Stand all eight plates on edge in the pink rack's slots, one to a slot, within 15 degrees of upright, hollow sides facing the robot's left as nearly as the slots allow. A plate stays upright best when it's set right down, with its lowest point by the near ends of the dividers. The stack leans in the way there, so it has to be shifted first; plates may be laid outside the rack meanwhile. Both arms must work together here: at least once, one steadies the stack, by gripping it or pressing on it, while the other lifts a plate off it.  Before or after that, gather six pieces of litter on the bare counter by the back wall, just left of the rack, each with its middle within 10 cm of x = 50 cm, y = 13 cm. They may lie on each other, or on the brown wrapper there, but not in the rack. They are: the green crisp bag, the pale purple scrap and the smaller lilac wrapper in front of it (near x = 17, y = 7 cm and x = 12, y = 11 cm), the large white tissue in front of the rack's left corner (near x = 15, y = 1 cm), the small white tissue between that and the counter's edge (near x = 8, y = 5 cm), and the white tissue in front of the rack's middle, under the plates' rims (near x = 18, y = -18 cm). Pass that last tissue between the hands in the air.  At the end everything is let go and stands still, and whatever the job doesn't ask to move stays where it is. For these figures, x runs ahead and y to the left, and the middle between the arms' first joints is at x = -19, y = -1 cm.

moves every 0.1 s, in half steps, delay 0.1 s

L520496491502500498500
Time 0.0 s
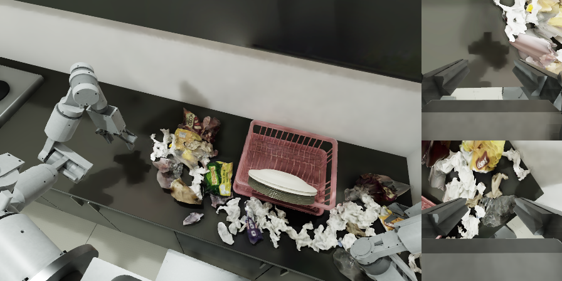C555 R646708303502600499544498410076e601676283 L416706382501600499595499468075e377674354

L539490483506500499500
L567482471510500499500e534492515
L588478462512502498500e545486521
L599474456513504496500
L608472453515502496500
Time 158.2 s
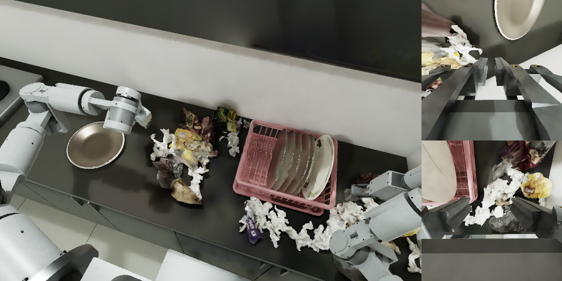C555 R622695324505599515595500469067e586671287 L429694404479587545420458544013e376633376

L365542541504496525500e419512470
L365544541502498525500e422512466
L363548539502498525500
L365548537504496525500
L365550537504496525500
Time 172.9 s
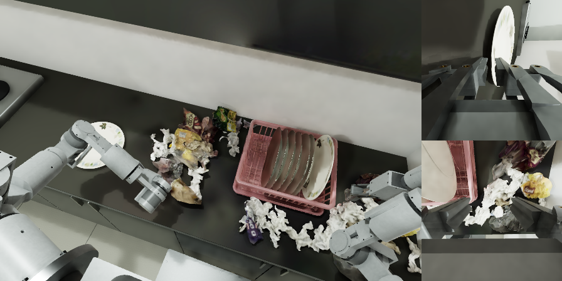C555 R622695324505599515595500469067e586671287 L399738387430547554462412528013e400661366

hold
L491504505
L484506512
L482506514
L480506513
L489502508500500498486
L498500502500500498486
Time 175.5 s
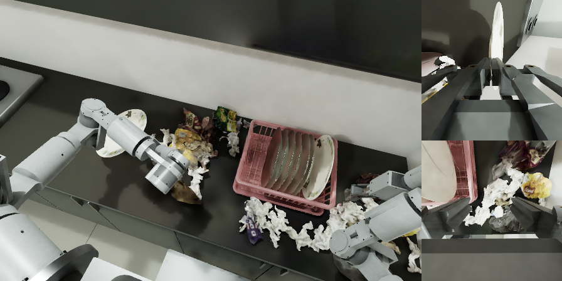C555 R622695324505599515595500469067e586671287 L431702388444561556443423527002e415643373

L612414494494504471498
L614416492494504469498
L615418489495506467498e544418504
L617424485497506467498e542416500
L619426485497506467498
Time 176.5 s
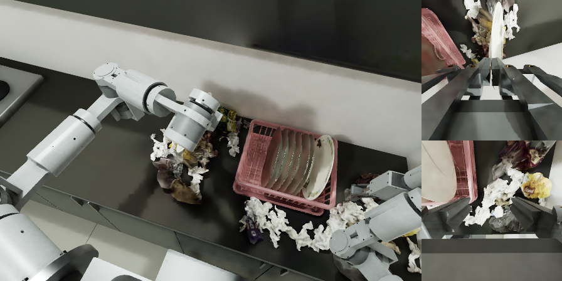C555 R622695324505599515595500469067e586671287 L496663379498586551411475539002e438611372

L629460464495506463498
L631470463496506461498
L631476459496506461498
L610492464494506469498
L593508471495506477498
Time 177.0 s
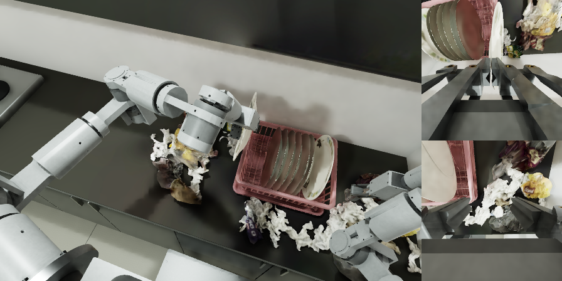C555 R622695324505599515595500469067e586671287 L531655369532583546410510543002e446611367

L568532480498504486498
L549552483501502494498
L530550488e516540484
L519540493
L508522497
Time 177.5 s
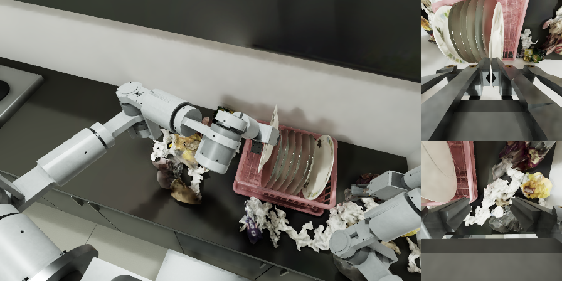C555 R622695324505599515595500469067e586671287 L546664364540580544412520544002e451619363

L500506502
hold
hold
L502518500
L504536501500502498498
L500542500
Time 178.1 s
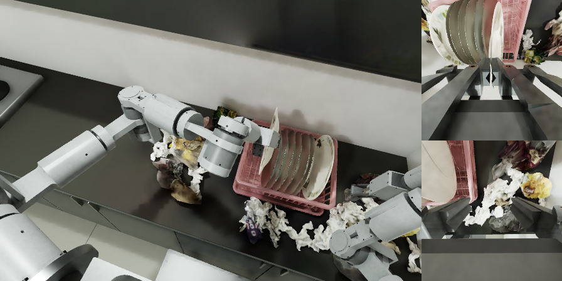C555 R622695324505599515595500469067e586671287 L547668364541580544413520544002e451622363

L498542502
L498540502
L496538501
L496530501
L498522502
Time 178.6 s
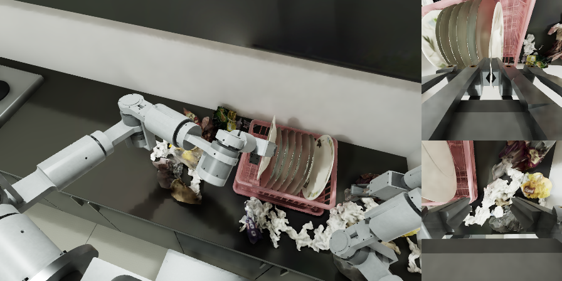C555 R622695324505599515595500469067e586671287 L546679364541580544413520545002e449629363

L498520502
L496520501
L498512502
L498502500
L500500500
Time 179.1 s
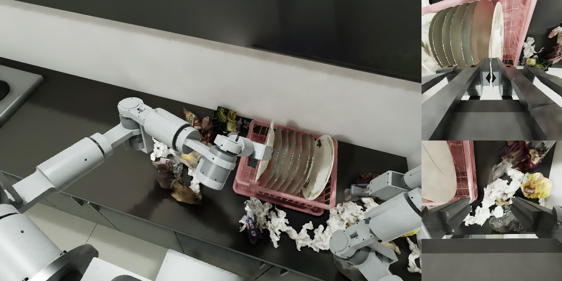C555 R622695324505599515595500469067e586671287 L546684364541580544413520545002e447632363

hold
hold
L500498502500502500514
L500500500500500500513
L500500500500500500511
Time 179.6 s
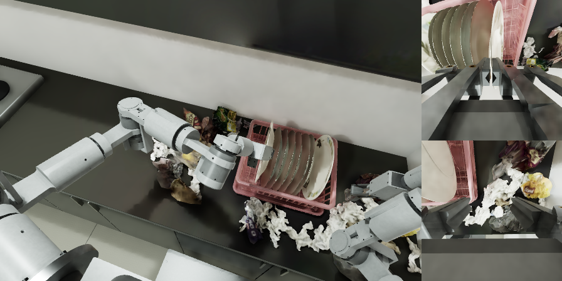C555 R622695324505599515595500469067e586671287 L546683364541580544413521545008e447632363

hold
hold
hold
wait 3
L489482490
L479462479
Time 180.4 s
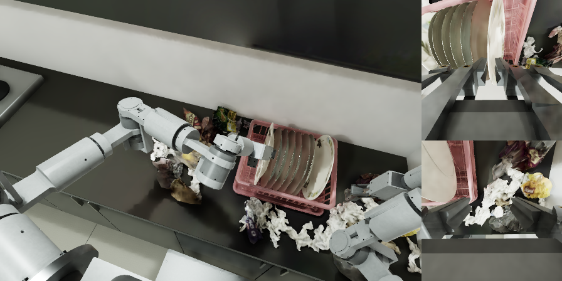C555 R622695324505599515595500469067e586671287 L545683364542580544413521545014e447632363

L469454477496494497500
L462454480493488495500
L450476499484468486505
L437500517473452476505
L430508522470446473507
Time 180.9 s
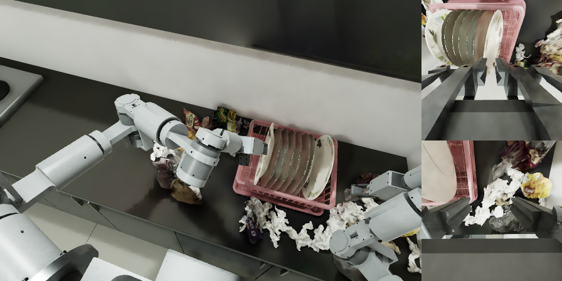C555 R622695324505599515595500469067e586671287 L535673361541581543409533526016e445632365

L426510524466442473505
L431514528466444473507
L435516531468444473505
L453528544468442471505
L470538556466442471500e452574481
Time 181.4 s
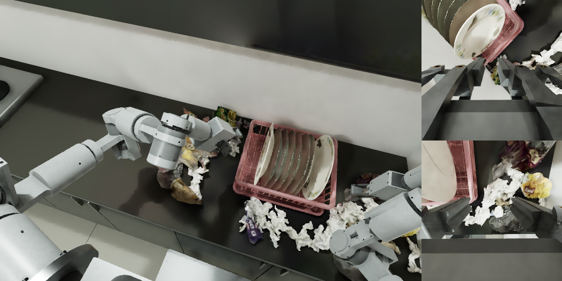C555 R622695324505599515595500469067e586671287 L517676368541583539424554463024e431647366

L482548566466442473500e457572476
L496554572466442473500
L497556574466442471505
L497556574468442471505
L497554574468442473505
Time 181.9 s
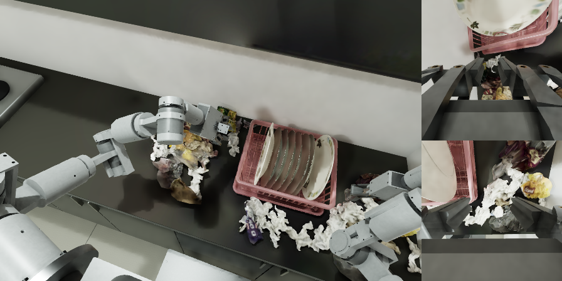C555 R622695324505599515595500469067e586671287 L514689387543583536475548416027e420664360

L497554574466442473500
L499554573468444471500
L502554571468446471500
L511556562473454478500
L520554554478462483500
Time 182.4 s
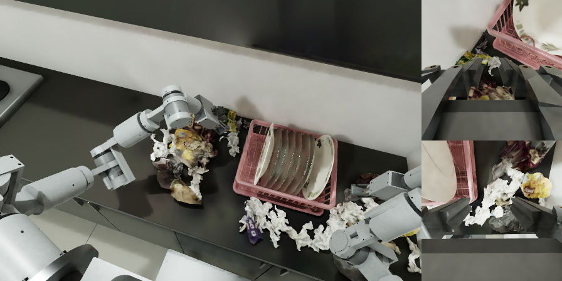C555 R622695324505599515595500469067e586671287 L514703408546582534535519408030e417673354

L531556549482470483500
L541560549484472486500
L535548535487480490500
L525532524493486493500
L512512512497492495500
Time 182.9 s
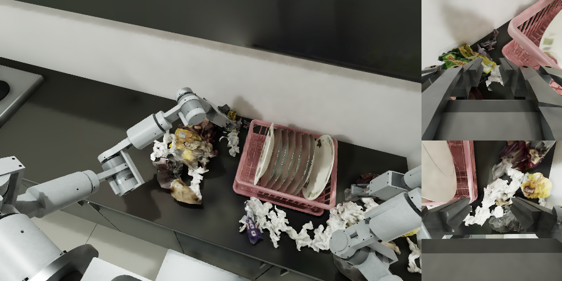C555 R622695324505599515595500469067e586671287 L522718420547581533558499419030e423675350

L504502501
hold
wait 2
L514514514505504495495
L526528528510508489495
L531536535512510488485
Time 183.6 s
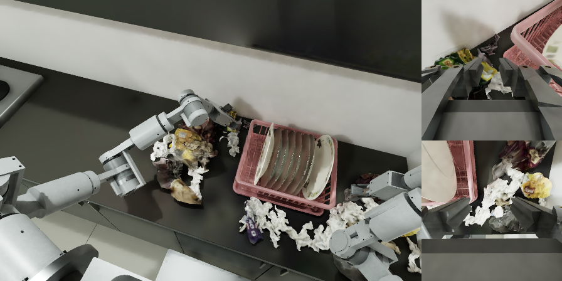C555 R622695324505599515595500469067e586671287 L526721423551579535558498419027e424675349

L537540540512510488489
L539540540512510486486
L539538540512510486494
L536532532508506489491
L529528522505504495500
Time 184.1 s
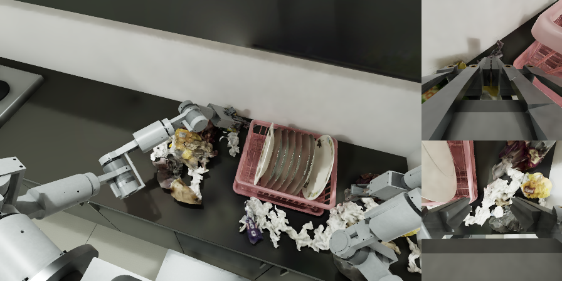C555 R622695324505599515595500469067e586671287 L535732433563568538550502414001e425675348

L530522517
L530520515
L529518512
L527516512
L517514507
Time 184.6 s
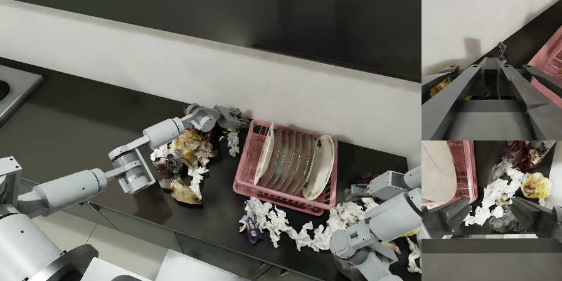C555 R622695324505599515595500469067e586671287 L542739438565566538549503413000e433670350

L512506502
L506510501
L506512501
L504506501
hold
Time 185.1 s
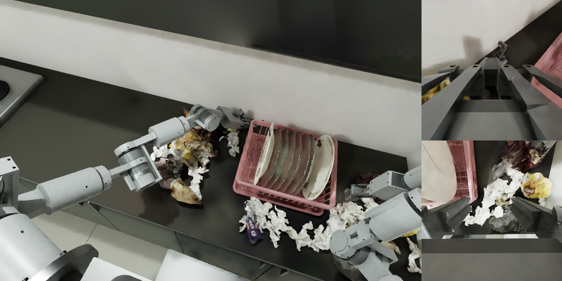C555 R622695324505599515595500469067e586671287 L545740439565565539549503413000e438666350

hold
hold
L496506497
L494508497
L487506490495500503500
L480506483493500509500
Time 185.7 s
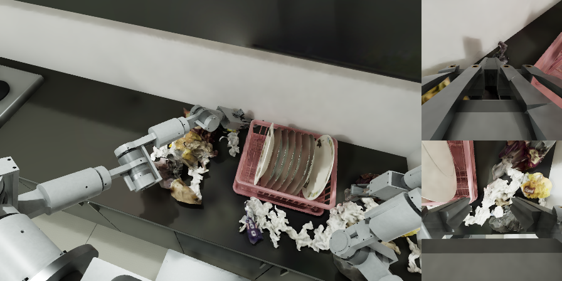C555 R622695324505599515595500469067e586671287 L545740438565565538549502413000e438666350

L477506480492502513500
L475506480492502513500
L475504480490500513500
L475506480492500513500
L475504480492500513500
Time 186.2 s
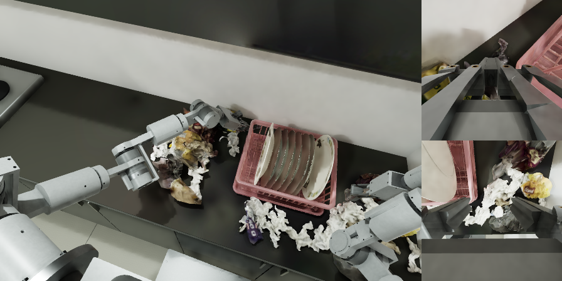C555 R622695324505599515595500469067e586671287 L540740433559574532548500412000e436666351

L475506478492500513500
L475506480492500511500
L474504482492502511500e492490513
L486504488495500507500e495490509
L494504497
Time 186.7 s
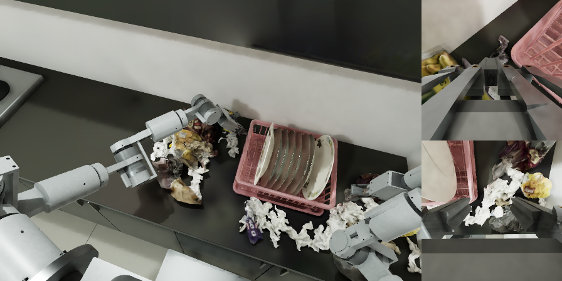C555 R622695324505599515595500469067e586671287 L535741429551582527547499412000e435665353

L496504499
L496504497
L496504497
L496504497
L496504497
L498504500
L496504499
L496502499
L496504497
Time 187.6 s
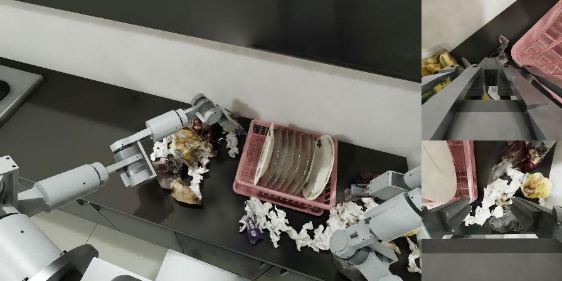C555 R622695324505599515595500469067e586671287 L535741428551582527548499412000e435665354

L498504498
L498504500
L496504499
L496504497
L498504498
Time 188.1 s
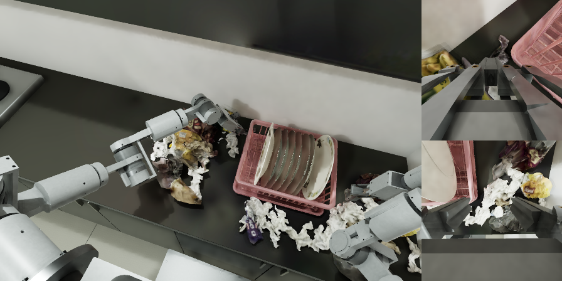C555 R622695324505599515595500469067e586671287 L535741428551582527548499412000e435665354

L498504500
L496504499
L496504499
L496504497
L496504497
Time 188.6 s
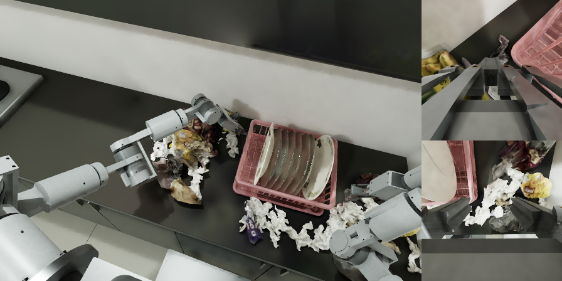C555 R622695324505599515595500469067e586671287 L535741428551582527548499412000e435665354

L496504499
L498504500
L491506491499500504500
L484506484497500506500
L486492488
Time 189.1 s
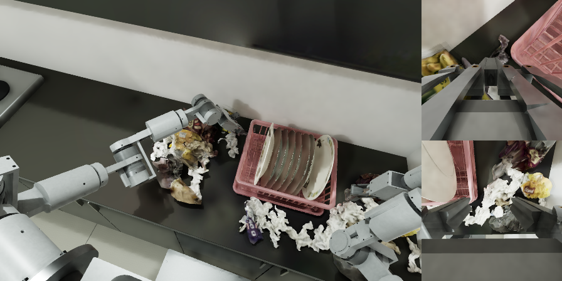C555 R622695324505599515595500469067e586671287 L534741427550583527548500412000e434665354

L491476495
L491460495500500500514
L489450490500500500507
L481436481502500502513
L474424474502500502506
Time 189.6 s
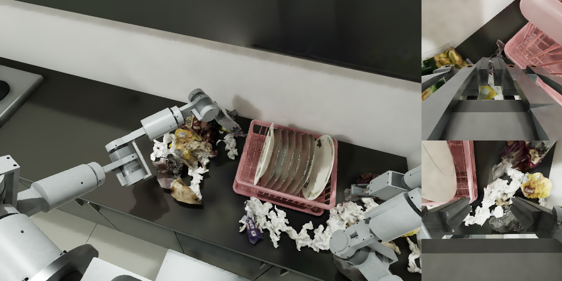C555 R622695324505599515595500469067e586671287 L530732424548584525548499412007e430666355

L464426458503500508525
L456428445506498515522
L454438441509498520533
L456442439509498522521
L468458455506498515520
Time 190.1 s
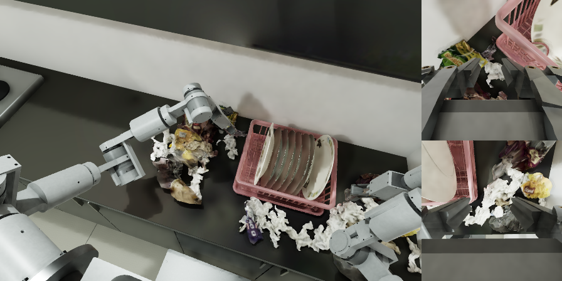C555 R622695324505599515595500469067e586671287 L519713411536588530549509413044e425668356

L480472471505498509510
L490486484501500504506
L496496497
hold
hold
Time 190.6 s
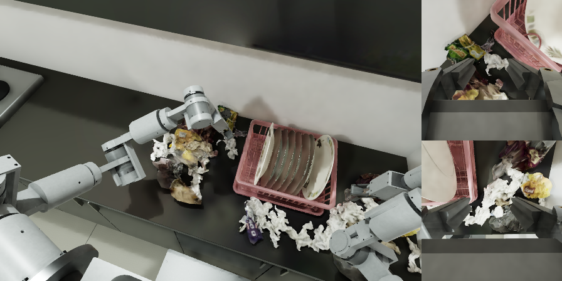C555 R622695324505599515595500469067e585671286 L515708405531589532549514414057e426667355

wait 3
R481506495 L495492479500508498500
R459510492504498499500 L488486458499518494500
R431518486508498497500 L478480432497530492506
R412524481508500497500 L468472412496538489506
R398526477508498497500 L466470404494542487508
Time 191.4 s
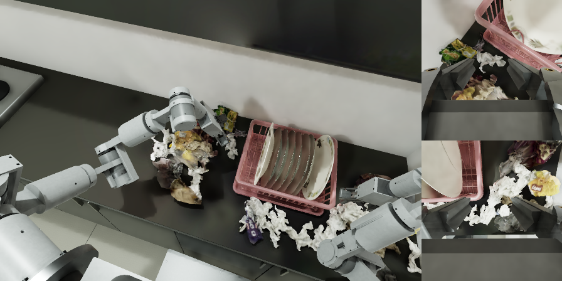C555 R611698322506598519595500469067e577674280 L513703394541588525533512406060e419671355

R390528476510496497500e444546411 L466468400494544487505
R392534480510498497500e489558411 L466468400494544487507
R395538483508496497500 L464468400494544487505
R402546496505494497500 L467470406496540489507
R408554507502496498500e509534441 L470470413496538489505
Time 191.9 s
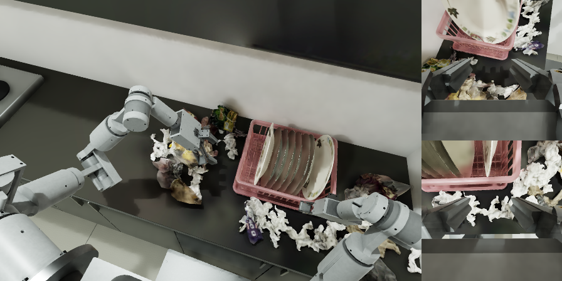C555 R583706318508596528595501469067e566686258 L504694366557582500492505400068e405676353

R425556517e513526455 L477478436495528491505
R438558525 L484486459497518493500
R455544520 L493494479498508498500
R468528511e521512497 L499500496
R485514506e523510505
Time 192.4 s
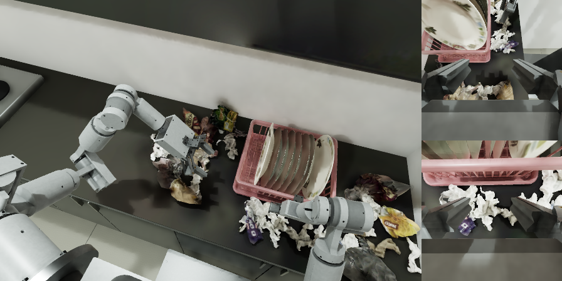C555 R565719323508595529595501470067e566690248 L499690354560578486473504404072e400678353

R498504502
hold
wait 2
R501520504502502500500
R505540507
R505558509e545522482
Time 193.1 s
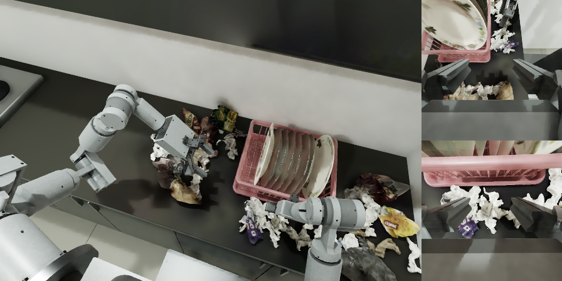C555 R564723324508595530595501470067e569692247 L499690354560578486473504404072e400678353

R504570513e557526486
R508562513
R507548509500500498500
R505538509e542512500
R503534508e551512510
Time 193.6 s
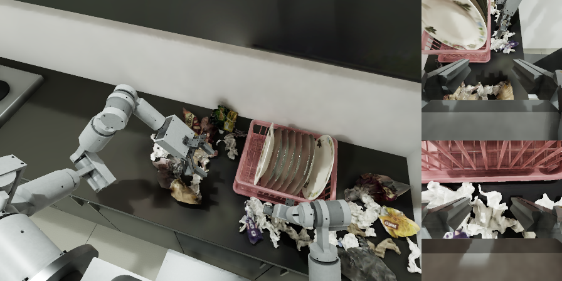C555 R565738327509595530595501469067e577696243 L499690354560578486473504404072e400678353

R505524507
R500514502
R500508502e519502505
R500502500e519502507
R502500500500500500460
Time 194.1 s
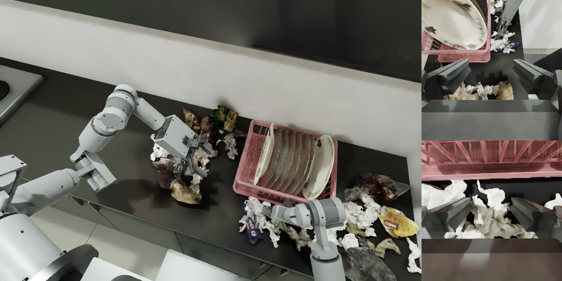C555 R565743328509595530595501469067e585698244 L499690354560578486473504404072e400678353

R500500500500500500460
R500500500500500500460
R500500500500502500462
R500502498500502500469
R500502498500500500469
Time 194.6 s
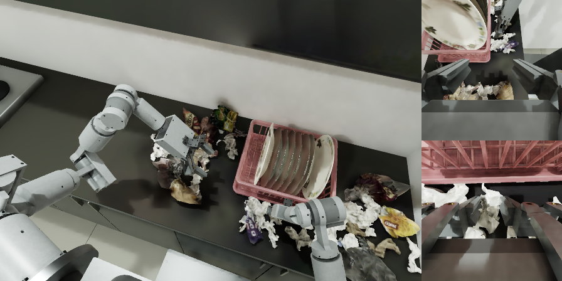C555 R566742329509595531595501470032e585698245 L499690354560578486473504404072e400678353

R500502498500500500469
R501502496
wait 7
R498478488
R493454479
R487434476498502502490
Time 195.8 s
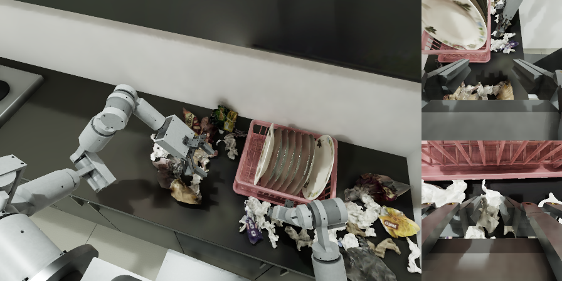C555 R566739326509595530595501469031e585697246 L499690354560578486473504404072e400678353

R484424471e501484549
R466432483497518508490e488476557
R452446495494532515490
R429452504489542523490
R416460508486552526490
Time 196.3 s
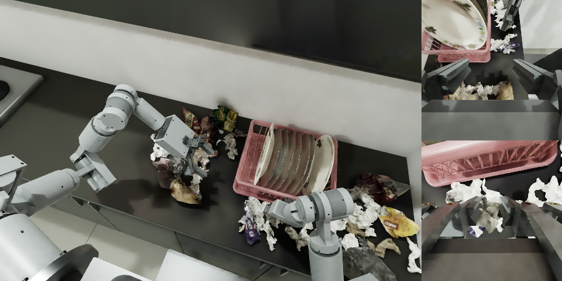C555 R556723322506597524588507452031e578692257 L499690354560578486473504404072e400678353

R415462514486554528490e441452544
R416464518486554528490e468456550
R425470527486552528490
R428476534486552528490
R433482541486552526490e502472541
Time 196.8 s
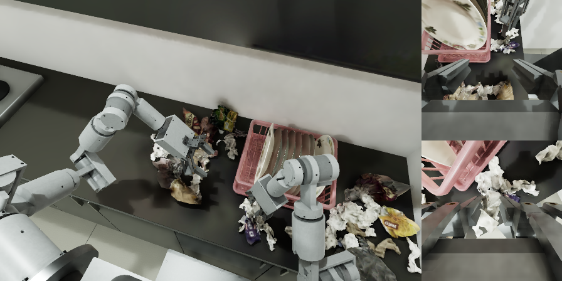C555 R535714327489599511547515413030e564680268 L499690354560578486473504404072e400678353

R440486548488552527490
R446490553488552529490
R446492555486554528490e505482523
R448492551486550526490e507486519
R452492550488546525490
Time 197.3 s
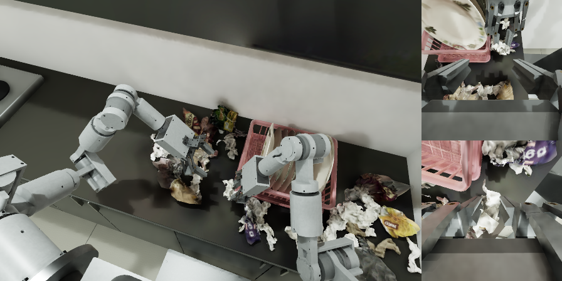C555 R519711340468594509493507401030e564674275 L499690354560578486473504404072e400678353

R467496536491534517490
R476498523494522511490
R488498510497510506490e515504506
Re515504506
hold
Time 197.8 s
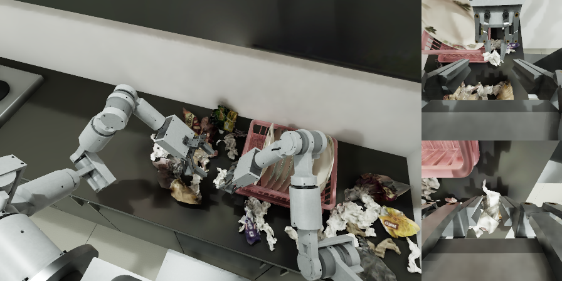C555 R512710347459590512469499405030e564672277 L499690354560578486473504404072e400678353

hold
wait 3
L515516496
L527534494
L533544493
L538546491
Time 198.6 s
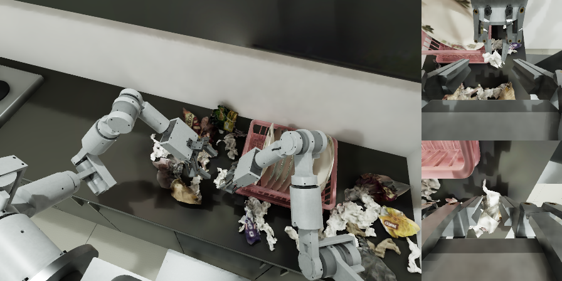C555 R512710347459590512469499405029e565672277 L504695354561578487474504404072e401680350

L534542491
L529538492
L519526497
L510514497
L504506499
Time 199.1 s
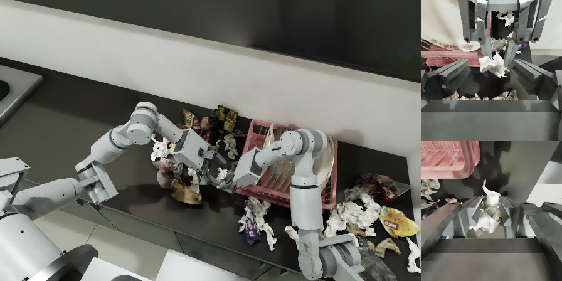C555 R512710347459590512469499405029e565672277 L510703352560579487474504404072e403683346

hold
L500500500500500500460
L502500500500500500460
L500500500500500500460
L500500500500500500460
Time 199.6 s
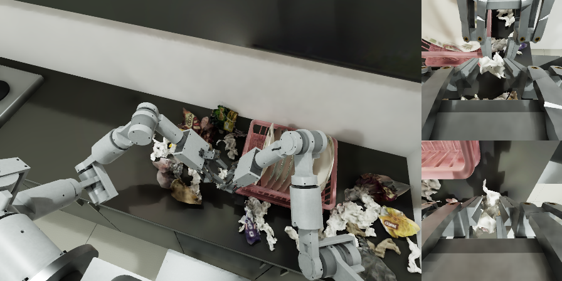C555 R513710348459591512469499405029e565672277 L511704352560579486474504404035e403683346

L500500500502500500472
L500500500502500500473
L500500502500500500473
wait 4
R500500500500500500535
R500500500500500500535
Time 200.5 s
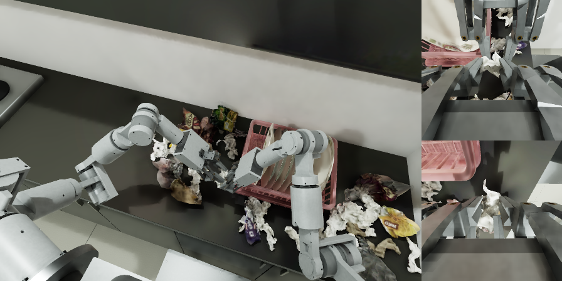C555 R513710348459591512469499405031e565672277 L511704352560579487473504404028e403683346

R500500502500500500531
R500500502500500500512
R500500500
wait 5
R511484492
R525466481
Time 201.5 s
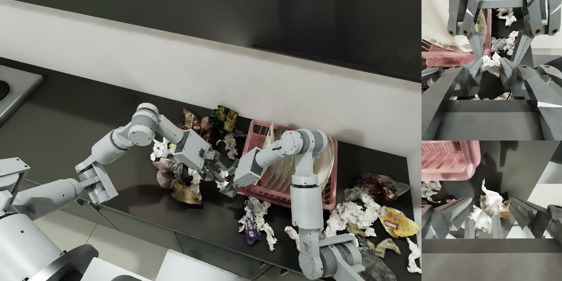C555 R513710347459591512469499405062e566672278 L511704352560579487473504404028e403683346

R536452475
R545444470e543502522
R558454462503494496500e559508523 L487496518
R571470456505488493500 L472494538
R585484446506482489500 L468498550500490498490
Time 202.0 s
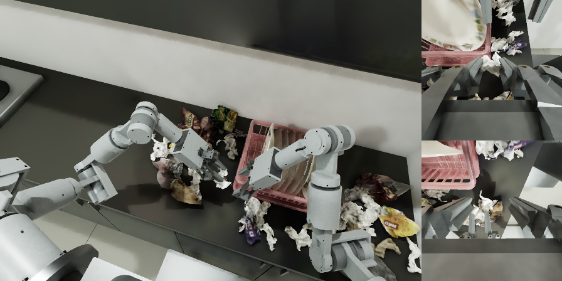C555 R525697339460591512472500404062e574673281 L509704354560579486473504404028e402683346

R598494440506478487500 L472502553500480498490
R593498443504480486500 L483512558500458498490
R584498448504482488500e568512506 L493520564503440496490
R562498463503486492500e560508505 L495526564505434495490
R542500476503490494500 L494526568503430494490e526546419
